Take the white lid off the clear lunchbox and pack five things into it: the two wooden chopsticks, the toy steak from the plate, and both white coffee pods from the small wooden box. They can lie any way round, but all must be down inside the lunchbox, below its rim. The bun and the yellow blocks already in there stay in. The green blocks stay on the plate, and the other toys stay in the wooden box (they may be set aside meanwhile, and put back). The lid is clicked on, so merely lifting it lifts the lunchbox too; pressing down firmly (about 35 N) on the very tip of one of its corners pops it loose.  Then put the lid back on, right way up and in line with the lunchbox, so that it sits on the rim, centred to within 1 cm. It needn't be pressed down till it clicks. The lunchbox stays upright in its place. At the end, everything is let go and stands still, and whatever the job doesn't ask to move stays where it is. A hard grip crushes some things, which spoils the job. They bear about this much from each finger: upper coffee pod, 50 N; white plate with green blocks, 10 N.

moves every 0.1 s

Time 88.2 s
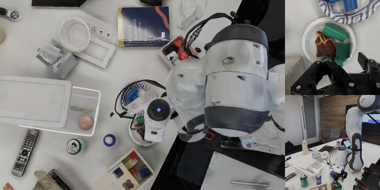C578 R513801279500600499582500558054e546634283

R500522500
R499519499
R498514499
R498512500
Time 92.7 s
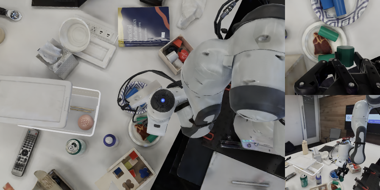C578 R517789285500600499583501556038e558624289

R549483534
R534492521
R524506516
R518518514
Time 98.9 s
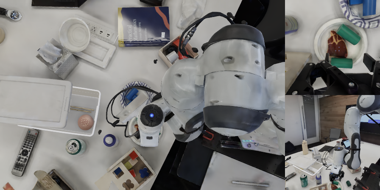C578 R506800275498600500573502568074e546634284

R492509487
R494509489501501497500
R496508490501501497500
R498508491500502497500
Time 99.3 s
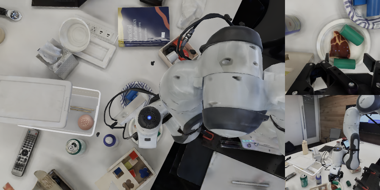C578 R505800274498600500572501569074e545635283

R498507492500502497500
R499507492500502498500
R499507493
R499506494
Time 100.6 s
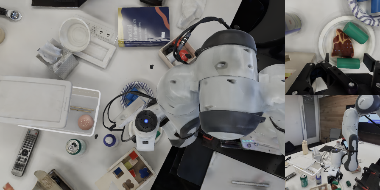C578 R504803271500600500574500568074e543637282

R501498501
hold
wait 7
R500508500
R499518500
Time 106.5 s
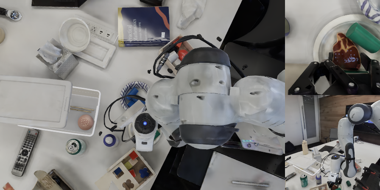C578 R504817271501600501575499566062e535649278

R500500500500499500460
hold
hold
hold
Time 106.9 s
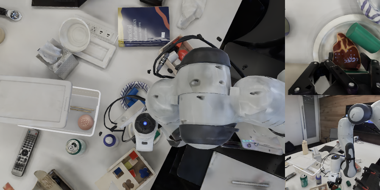C578 R504817271501600501574499567062e535649278

hold
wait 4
R500485500
R500470500
R500447501500501500490
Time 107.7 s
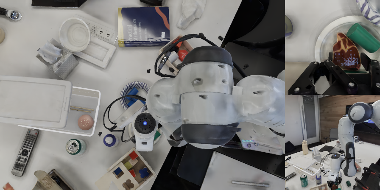C578 R503814271500600501574500567062e537646279

R500429501500502500490
R494427504499510500490
R489431507500517500490
R485449509500524500490
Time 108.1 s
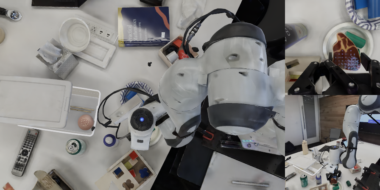C578 R499795273499600501579500561062e548632284

R482465507499528499490
R481481503498530499490
R478490500498531499490
R474495501498531500490
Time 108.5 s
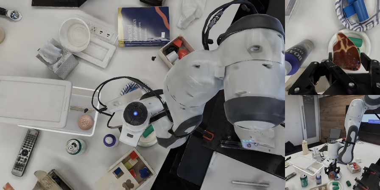C578 R494787276499600502592501538062e553627285

R470497501498531500490
R468498501498531500490
R467499501498531500490
R467501500498531500490
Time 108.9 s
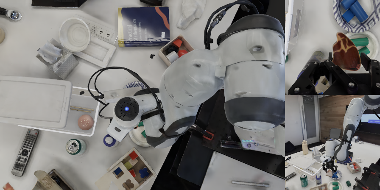C578 R487785279497600501599502511062e553627285

R466503500498532500490
R466505501498532500490
R466506502498532500490
R466506502498531500490
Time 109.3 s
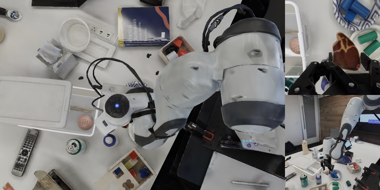C578 R479783281496600501598504482062e552628284

R466506502498531499490
R466506502498531499490
R465507502498531500490
R465507502498531500490
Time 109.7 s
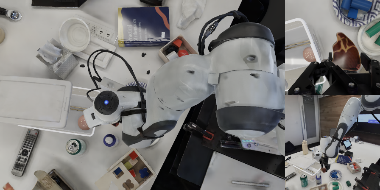C578 R471781284496600502590505456062e549630282

R466508502497531500490
R466508502497531500490
R466508502497531500490
R466508502497531500490
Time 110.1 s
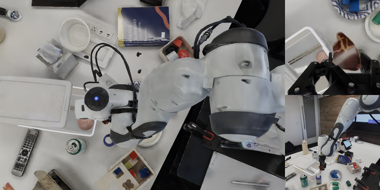C578 R463780286495600502574505433062e547632281

R465508502497531499490
R465508502497531499490
R465508502497531500490
R465508502497531500490
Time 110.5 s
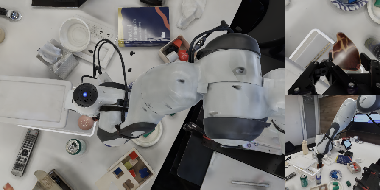C578 R455778289494600502552504415062e544635279

R466509501497531500490
R466509501497531500490
R465510501497531500490
R465510501497531500490
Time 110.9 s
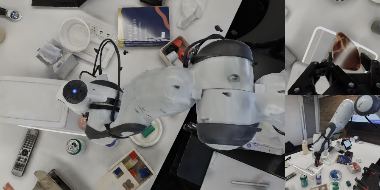C578 R447777291493600502526503403062e541639277

R465511501497531500490
R466515501497530500490
R467519501497529500490
R473530499497523500490
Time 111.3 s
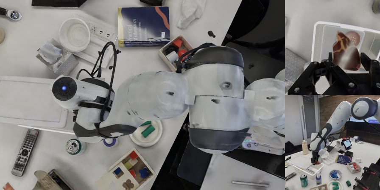C578 R439777293493600502499502400062e538643275

R478540497497517499490
R484549495498511499490
R488555494498507499490
R489558494499505502490
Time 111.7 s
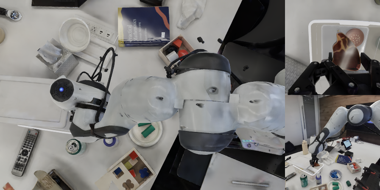C578 R437786294494600502490501401062e534651275

R488556494499504504490
R487552494499504506490
R487546493499503506490
R488535492498503505490
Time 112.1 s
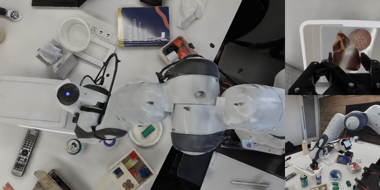C578 R436797295491600503489502401062e530658275

R488530492498503505490
R489527492498503506490
R489526493498503506490
R491526493498502506490
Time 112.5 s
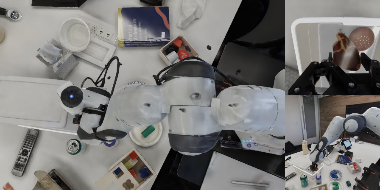C578 R434801294487599504488502401062e529662274

R492526493498502505490
R493526494498502505490
R493525494497502505490
R493524494497502504490
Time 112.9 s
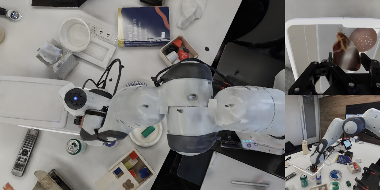C578 R434804294484599505488503401062e529664274

R494521495497502503490
R494518495497502503490
R494515494497502503514
R495514494497501502512
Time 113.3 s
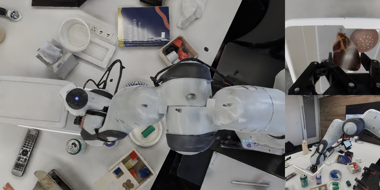C578 R433806294483598504487502401065e528665275

R495514494497501502512
R496514494497501502506
R497514495
R498511497
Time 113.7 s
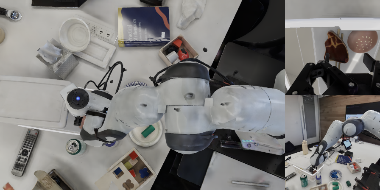C578 R433808293482598502487500401074e528667275

R498506499
R498501500
R498498500
R500497500
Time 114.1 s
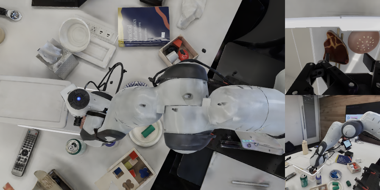C578 R432810293481598502486499401073e527669275

R501498500
R503499500
R503499500
R503499500
R503499500
R503499499
R503499499
R503499499
R503499499
R503499499
R503499499
R502498499
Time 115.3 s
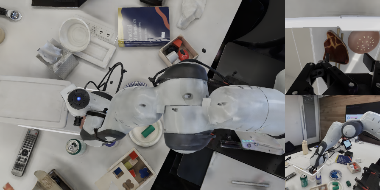C578 R432810293481598502487499401073e527669276

R501498500
R501497500
R501498500
R501498500
hold
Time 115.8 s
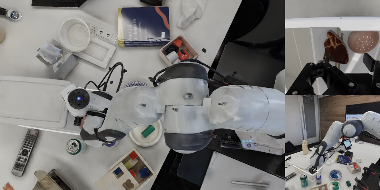C578 R432809293481598502486499401073e527668276

hold
hold
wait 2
R505486499
R509471498
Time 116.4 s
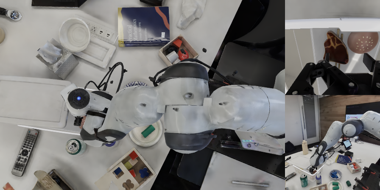C578 R433808293481598502487499401073e528666275

R511449498
R512431498
R517424499502496499480
R523422501503492498480
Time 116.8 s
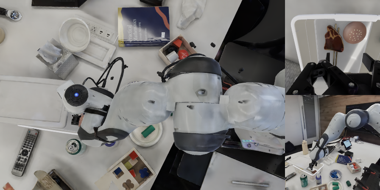C578 R434791292481598501489499401066e533654275

R534443502504485497483
R542464503505480497494
R547487505506476496500
R547500506506474497500
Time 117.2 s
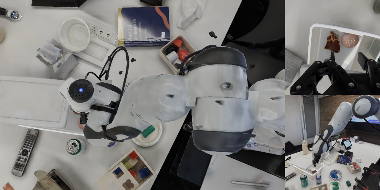C578 R445780291485599501508502400053e540640275

R543506506506473498500
R539507506506473500500
R536506506505472500500
R534504505505472501500
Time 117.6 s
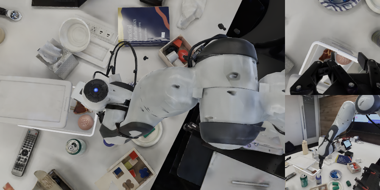C578 R458783292489599501535505406053e544636278

R533503505505472501500
R532502506505473501500
R532503505504473501500
R532503505504473502500
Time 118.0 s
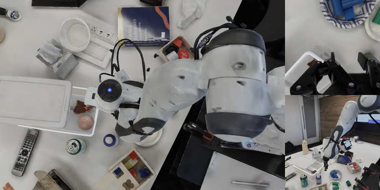C578 R470786293492600501559506420053e546633281

R531503505503472502500
R531503505503472502500
R530502505503472502500
R529502505503473502500
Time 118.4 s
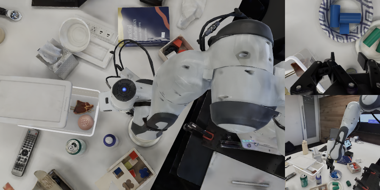C578 R483789294494600501579505440053e549631285

R529502504503473502500
R529502504502473502500
R528503504502473502500
R528503504501473502500
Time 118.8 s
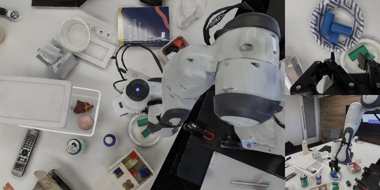C578 R495792294497600501593504464053e551630288

R527503504501473502500
R527503504501473502500
R526502504501473503500
R526502505501473503500
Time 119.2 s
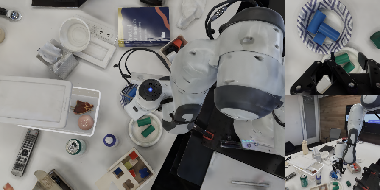C578 R507794294499600501600501491053e552629290

R526503506501473503500
R526503506501473503500
R526503506501472503500
R526504506500472502500
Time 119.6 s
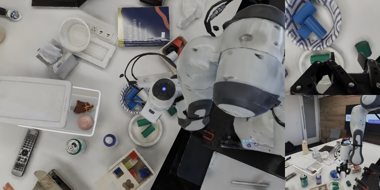C578 R519796295501600500598499519053e552629292

R523505504500474502500
R518505504500477503500
R513505504500480503500
R504504503500487503500
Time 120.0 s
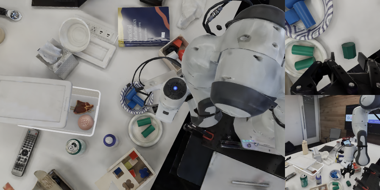C578 R528797296502600500592498540054e552629291

R501505502500489503500
R498505503500490504500
R498505504500490504500
R498506504500491503500
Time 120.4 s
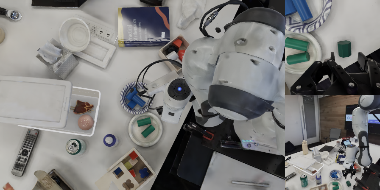C578 R532798295503600500587497549054e551630290

R497505504500493503500
R496505504500493503500
R496505504500493504500
R496504504499493504500
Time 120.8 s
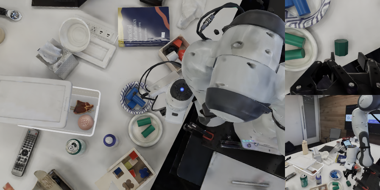C578 R535799295503600501584497554054e550630289

R494504504499495504500
R491503505499497504500
R489503505500498504500
R488502505500499504500
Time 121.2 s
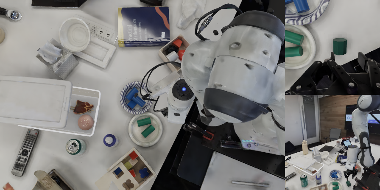C578 R536799295503600500583497556054e550631289

R488502505500499504500
R488502504500499504500
R489503504
R491503503
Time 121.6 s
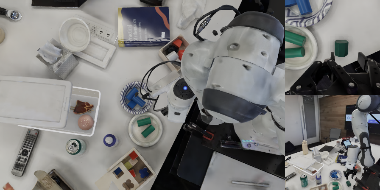C578 R534799296500600500582500557054e549632289

R493503502
R496502501
R498501500
hold
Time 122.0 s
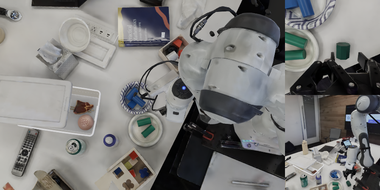C578 R533800297500600500582500558054e548633289

hold
hold
hold
R502509498
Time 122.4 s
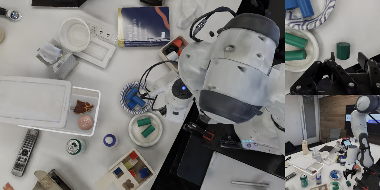C578 R533800297500600500582500557054e547633288

R503517497
R504522497
R504525498
R502524500
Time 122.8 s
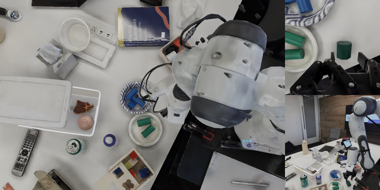C578 R534804295500600499582500558054e543638287

R500521502
R499516503
R499513503
R499511503
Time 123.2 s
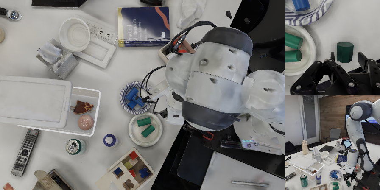C578 R534809295500600499581500558054e539643286

R499511503
R499512503
R499510503
R499508503
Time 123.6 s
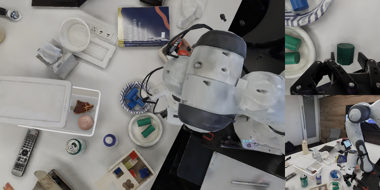C578 R534811295500600499581500558054e537646286

R499505503
R499503503
R499502502
R499502502
